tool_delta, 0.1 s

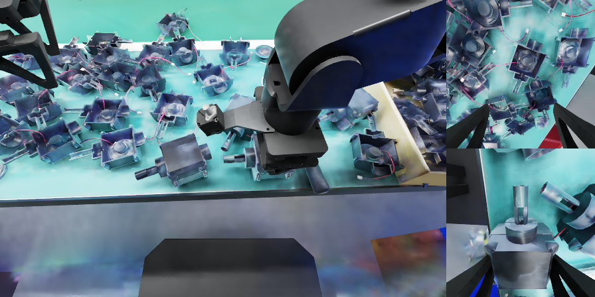R 77 271 151, 0 100 0, -7 0 100, 59. L -251 186 251, 1 100 0, 35 0 -94, 76. Base. Camera 316, 0 86 51, 100 0 0

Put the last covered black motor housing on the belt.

R501497492502500500459 L501502501500500497501 B500500500
